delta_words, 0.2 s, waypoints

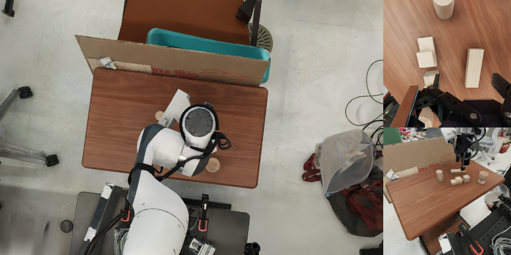R 16 1272 64, 0 100 3, 51 -3 86, 88. Camera 1333, 0 100 5, 100 0 0

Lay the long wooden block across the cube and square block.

R right 21 down 40 away 22 tipnear 2 cw 3
